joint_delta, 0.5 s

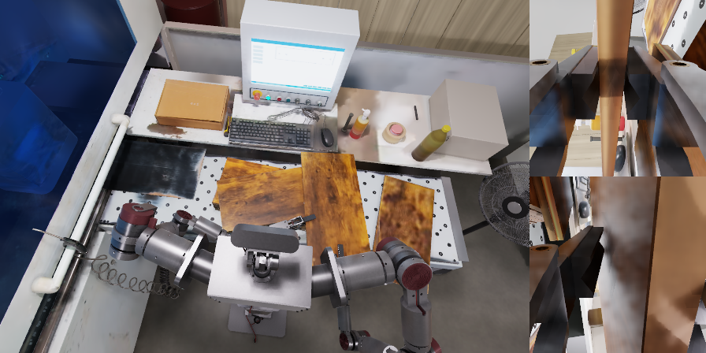R joints 43 -89 -112 -66 23 -87 -106, 128 -312 197, 98 10 16, -15 -6 99, 23. L joints 54 98 9 -71 68 46 -25, 247 -192 198, 45 -89 -5, -6 3 -100, 13. Camera -184 -4 1379, 46 3 -89, 10 -99 2

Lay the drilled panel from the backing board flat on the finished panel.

R466485501521527447513477 L444545514553464443456513
